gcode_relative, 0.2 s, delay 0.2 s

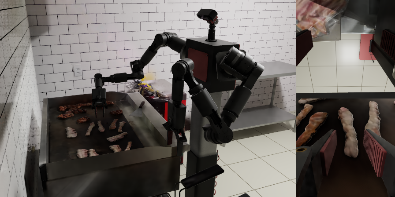R 571 -237 47, 17 87 -47, 98 -19 0, 38. L 376 464 135, 2 -1 -100, 1 -100 1, 86. Camera 845 1408 756, -32 -88 -34, -94 35 0

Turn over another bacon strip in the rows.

T1 G91 G1 X1.4 Y6.0 Z-5.7 A0.3 B0.3 C0.4 S38.7
